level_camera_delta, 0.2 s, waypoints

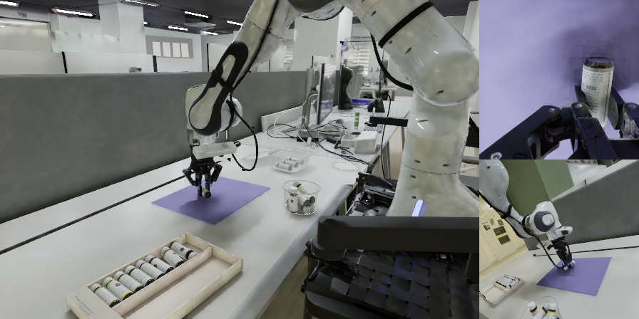R -120 393 947, 1 100 0, -87 1 -50, 23. Camera 417, 0 28 96, 100 0 0

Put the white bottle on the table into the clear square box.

R504428504500500501477
